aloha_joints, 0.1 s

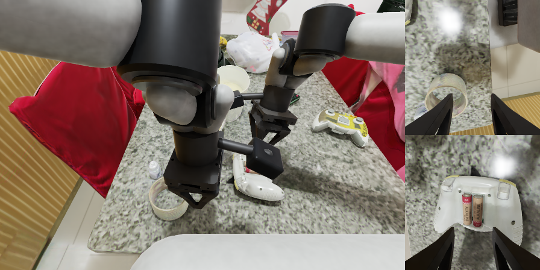R joints -77 51 -69 -124 23 61 -76, 363 -71 104, -31 16 -94, 95 2 -31, 39. L joints -128 55 -102 -141 55 47 -53, 224 63 142, -14 -3 -99, -98 17 13, 39. Torso joints 439. Base. Camera 64 60 440, 70 0 -72, 0 -100 0
[-2.231, 0.968, -1.785, -2.455, 0.962, 0.815, -0.920, 0.44, -1.336, 0.893, -1.198, -2.170, 0.402, 1.066, -1.329, 0.43, 0.439, 0.000, 0.000, 0.000]

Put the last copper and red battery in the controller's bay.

done
